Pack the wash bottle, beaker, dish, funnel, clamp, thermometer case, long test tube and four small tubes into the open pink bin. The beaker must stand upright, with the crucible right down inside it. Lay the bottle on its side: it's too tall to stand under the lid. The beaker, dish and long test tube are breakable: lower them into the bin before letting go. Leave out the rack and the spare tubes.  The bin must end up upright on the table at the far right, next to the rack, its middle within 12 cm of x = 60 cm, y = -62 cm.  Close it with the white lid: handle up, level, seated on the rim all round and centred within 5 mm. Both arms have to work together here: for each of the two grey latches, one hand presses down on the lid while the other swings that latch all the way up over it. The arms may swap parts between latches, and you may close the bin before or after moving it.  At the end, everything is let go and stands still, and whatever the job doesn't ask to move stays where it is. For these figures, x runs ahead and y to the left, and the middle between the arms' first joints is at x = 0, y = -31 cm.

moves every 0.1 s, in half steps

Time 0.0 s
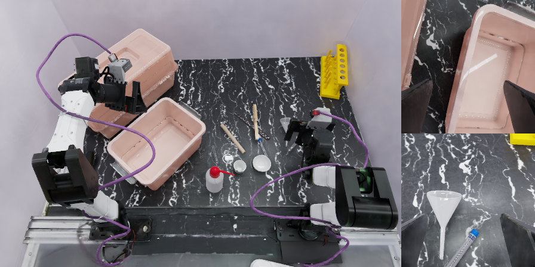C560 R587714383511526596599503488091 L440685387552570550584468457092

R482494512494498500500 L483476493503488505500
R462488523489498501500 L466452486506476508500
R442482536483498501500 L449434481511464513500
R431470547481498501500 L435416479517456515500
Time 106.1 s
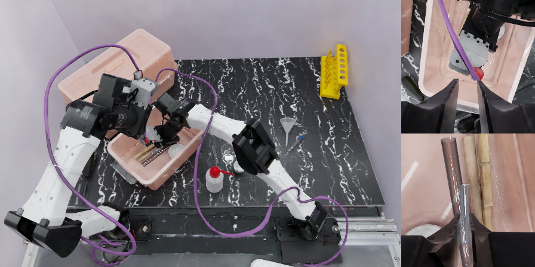C560 R453726366439575474446484583010 L449669356523581555589506454026

R506504500 L438486549510472494500
R506504500 L437484553512470495500
R506504500 L443484548512474495500
R506504500 L438484549512472495500
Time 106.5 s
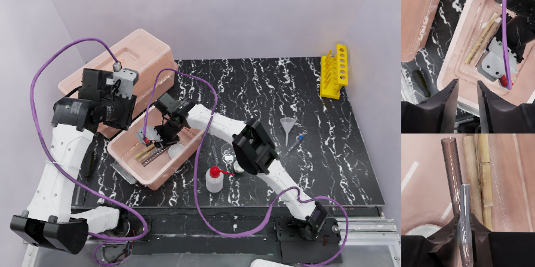C560 R453726366439575474446485583010 L438668363514578561595507470026

R506504500 L432482549514470494500
R506504500 L435484544514472494500
R506504500499502496514 L431482545516470494500
R506504500499502496513 L431482545517468492500
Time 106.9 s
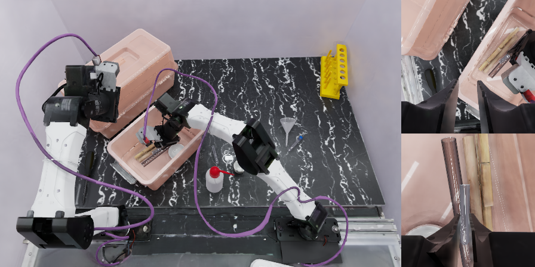C560 R454727366440575473446486583016 L427666368504574567599508487026

R506504500499502496512 L436486542515470492500
R500474508503504503500 L430486540517468492500
R500450515507506506500 L428484542519466493500
R502442515507506506500 L433486537517468492500
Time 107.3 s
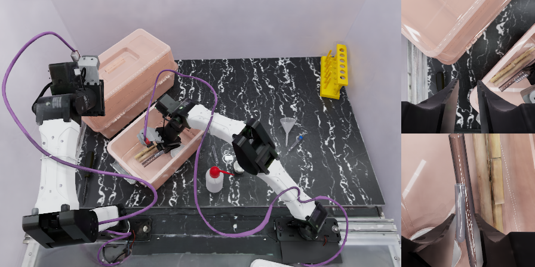C560 R456728364442577472446490584022 L416664373493569572600506503026

R511414512509510507500 L432490535517468492500
R518390511510512509500 L430492534517468492500
R520368512513514512500 L429492532517466492500
R516350517517516515500 L429494530517466492500
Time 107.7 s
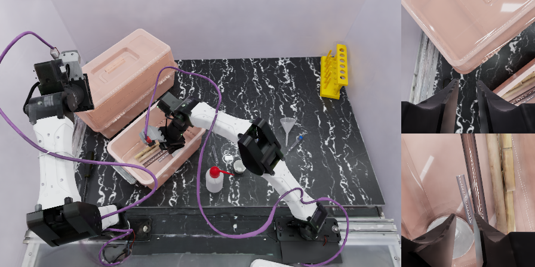C560 R461721362445579473450495586022 L406662377483564575598503519026

R515348519516518517500 L434498529514468494500
R519360520515518515500 L437500526514470494500
R517390519513516512500 L448502521512476495500
R518406524512516510500 L467506515507484496500
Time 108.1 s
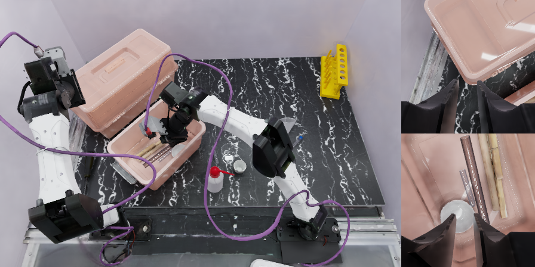C560 R465706361442579479456492589022 L398660380475559577595500531026

R518416526510516509500 L480508511503490497500
R517418528509516511500 L490512507501494496500
R514414531511516512500 L490514506499494496500
R509410534515514515500 L491512504
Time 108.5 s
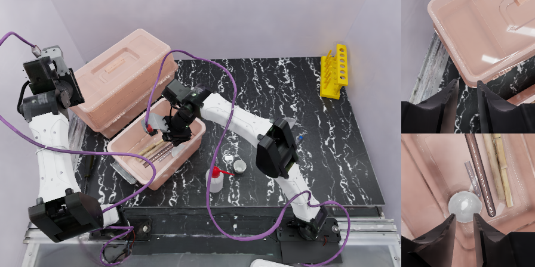C560 R469704360445581480461496592022 L397660381475559577595499532026

R505412533516512517500 L491512504
R499414533515510519500 L491510502
R498412535517510519500 L493510502
R498414535515510519500 L498510499
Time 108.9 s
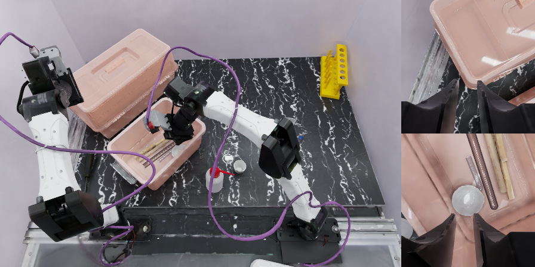C560 R471701360445581482465497593022 L396661381474559577594498534026

R498416535518510518500 L500508500
R494418536517508519500 L501504498
R490420535519506520500
R486422535519504522500
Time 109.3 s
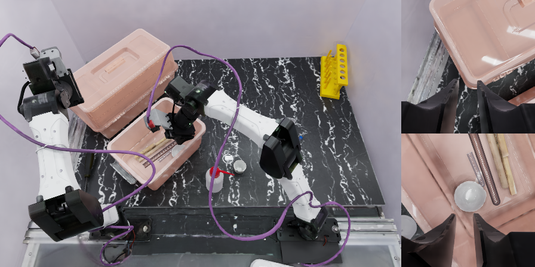C560 R472700360446582482467499594022 L396662381474559576594498534026

R486424535519504522500
R486424535519504522500
R486424535521504523500
R484430533519502522500
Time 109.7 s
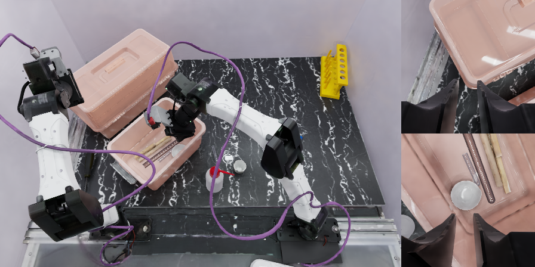C560 R472695362443581486468494595022 L396662381474559576594498534026

R487448525514502516500
R485476515509500511500
R490504506
R496520499
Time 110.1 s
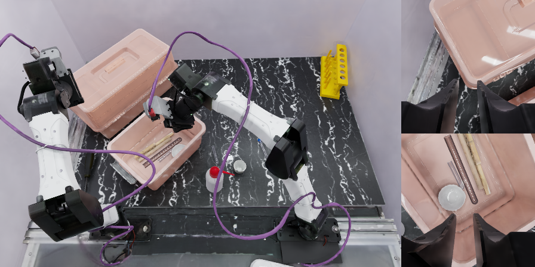C560 R470688365436577492470485594022 L396662381474559576594498534026

R501522496497498495500
R502524494495498495500
R502522494495498495500
R502522494495498495500
R502520494495498495500
R502518494495498495500
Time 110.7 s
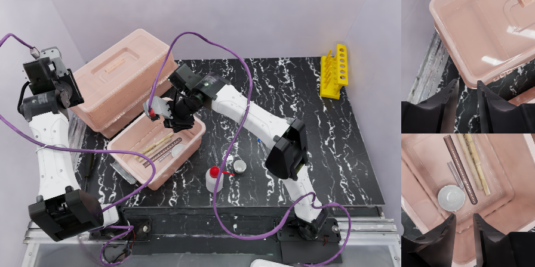C560 R470688365436577492470485594022 L396662381474559576594498534026

R501518496495500495500
R501516496
R501510498
hold
